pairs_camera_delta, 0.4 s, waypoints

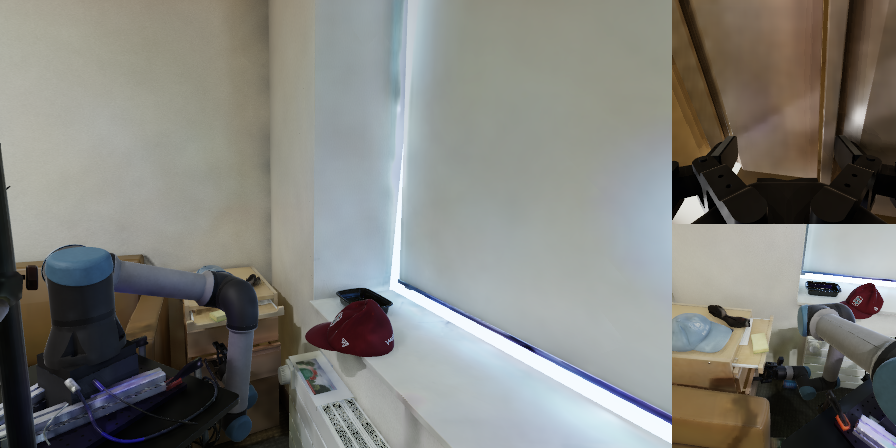R -506 535 1393, -66 -32 67, -17 94 28, 85. Camera 530, 2 -99 -13

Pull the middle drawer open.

position x=+9 y=-1 z=-13 rotation rx=+0.2 ry=+0.2 rz=+0.0 grip=+1
